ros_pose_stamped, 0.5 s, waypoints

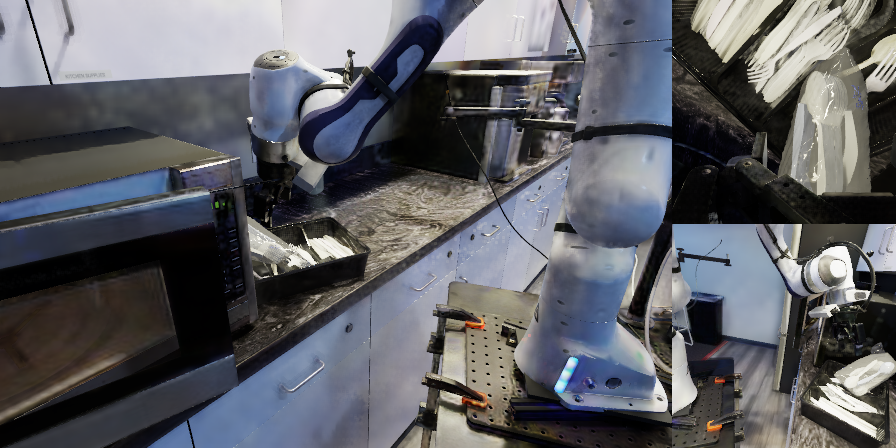R 581 -95 175, 22 -34 -92, 8 94 -32, 87. Camera 232 618 497, 26 -87 -41, -96 -28 -1
pose: {position: {x: 0.5809, y: -0.0949, z: 0.1747}, orientation: {x: 0.023, y: 0.979, z: -0.169, w: 0.116}}
gripper: {position: 0.0875}

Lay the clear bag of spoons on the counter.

pose: {position: {x: 0.6018, y: -0.0794, z: 0.1649}, orientation: {x: 0.018, y: 0.978, z: -0.161, w: 0.134}}
gripper: {position: 0.0873}
